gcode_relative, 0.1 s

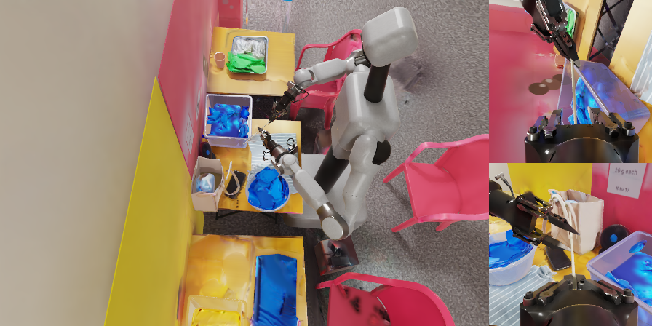R 383 -132 250, 56 69 -47, 78 -63 0, 3. L 431 -66 264, 47 -81 -36, -22 28 -93, 40. Camera 468 826 1669, 2 -45 -89, -100 -6 1

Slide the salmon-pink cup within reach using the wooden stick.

T1 G91 G1 X0.0 Y0.0 Z0.0 A0.0 B0.0 C0.0 S0.0
T2 G91 G1 X-5.2 Y9.0 Z3.7 A0.0 B0.0 C0.0 S40.2
